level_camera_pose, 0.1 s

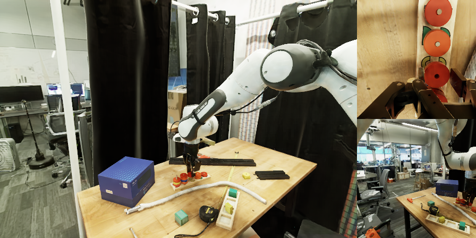R 54 480 789, 0 100 -1, 48 -1 -88, 35. Camera 532, -1 24 97, 100 2 0
R513620447500600499548499412035

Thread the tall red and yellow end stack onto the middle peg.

R513620448500600499548499412022
